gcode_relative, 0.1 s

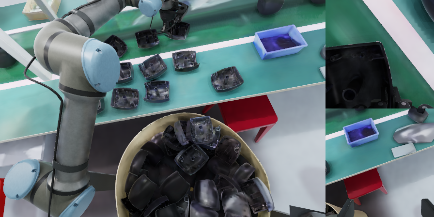R 373 -527 446, 51 3 -86, 1 -100 -4, 87. L 783 156 59, -1 -7 -100, -95 31 -1, 10. Camera 76 -7 766, 37 16 -91, 19 -98 -10

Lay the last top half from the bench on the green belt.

T2 G91 G1 X0.0 Y-0.9 Z-3.5 A0.0 B0.0 C0.0 S0.0
